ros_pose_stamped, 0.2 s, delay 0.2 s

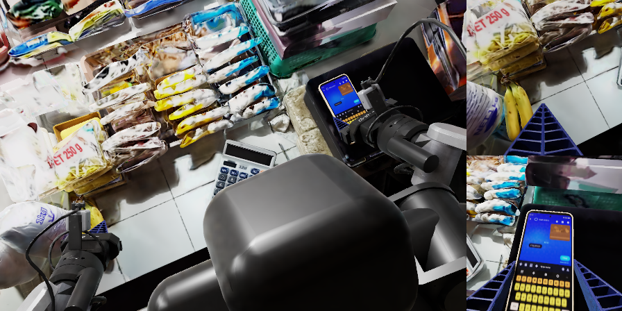R 268 -355 189, 69 12 -71, 16 -99 -1, 82. L 253 290 180, 56 -23 -79, -37 -93 0, 0. Camera 110 23 1158, 17 -7 -98, -40 -92 0
right_pose: {position: {x: 0.2682, y: -0.3547, z: 0.1890}, orientation: {x: -0.923, y: -0.074, z: -0.376, w: 0.034}}
right_gripper: {position: 0.0825}
left_pose: {position: {x: 0.2530, y: 0.2900, z: 0.1805}, orientation: {x: 0.929, y: -0.180, z: 0.316, w: 0.063}}
left_gripper: {position: 0.0000}

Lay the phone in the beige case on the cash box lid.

right_pose: {position: {x: 0.2683, y: -0.3561, z: 0.1888}, orientation: {x: -0.923, y: -0.075, z: -0.376, w: 0.032}}
right_gripper: {position: 0.0980}
left_pose: {position: {x: 0.2531, y: 0.2902, z: 0.1803}, orientation: {x: 0.929, y: -0.180, z: 0.317, w: 0.064}}
